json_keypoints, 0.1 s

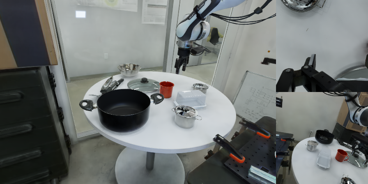R 654 -206 126, 0 0 -100, -25 97 0, 82. Camera 39 552 446, 74 -50 -45, -56 -83 2
{"arm": {"points": [653.9, -206.4, 245.7, 666.7, -255.3, 125.6, 641.0, -157.0, 125.8]}}

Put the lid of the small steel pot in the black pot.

{"arm": {"points": [630.8, -234.9, 249.5, 648.1, -283.8, 129.9, 617.9, -186.4, 129.2]}}
